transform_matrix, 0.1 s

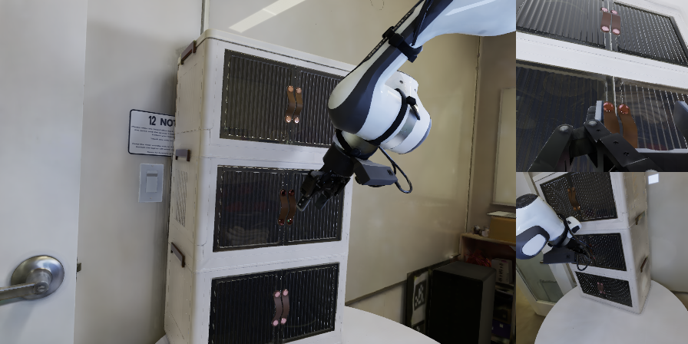R 693 37 431, 56 9 -83, -15 99 1, 67. Camera 147 571 529, 82 -57 -3, -57 -82 6
matrix: -0.818 -0.151 0.555 0.693 -0.122 0.989 0.089 0.037 -0.563 0.005 -0.827 0.431; gripper: 0.067

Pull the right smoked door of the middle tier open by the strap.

matrix: -0.809 -0.156 0.566 0.698 -0.126 0.988 0.091 0.037 -0.573 0.002 -0.819 0.432; gripper: 0.068
